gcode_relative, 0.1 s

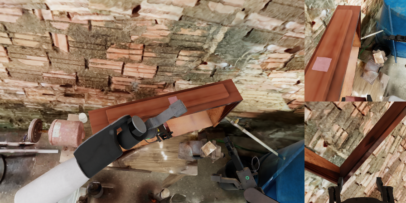R 451 -295 284, 93 33 17, -34 55 76, 70. L 477 -1 375, 34 -57 -75, -89 -45 -6, 46. Camera 158 180 1179, 47 -14 -87, -6 -99 13

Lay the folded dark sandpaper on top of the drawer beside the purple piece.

T2 G91 G1 X14.9 Y5.4 Z9.3 A0.9 B0.3 C-0.3 S35.7
